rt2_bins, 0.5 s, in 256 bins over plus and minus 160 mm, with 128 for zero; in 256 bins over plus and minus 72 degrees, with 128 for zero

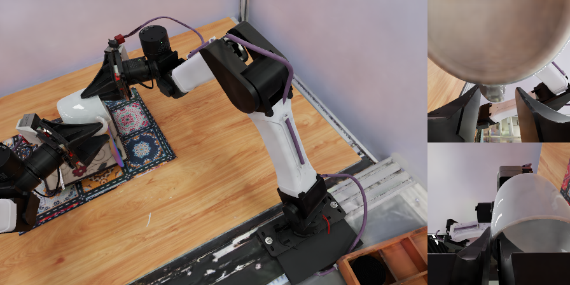R 416 5 212, 17 99 -1, -2 -1 -100, 7. L 336 16 174, 44 -90 -1, 2 0 100, 42. Camera -147 -38 721, 51 -23 -83, -46 -89 -4

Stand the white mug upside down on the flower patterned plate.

0 128 128 128 128 128 128 255 128 127 127 128 128 128 166
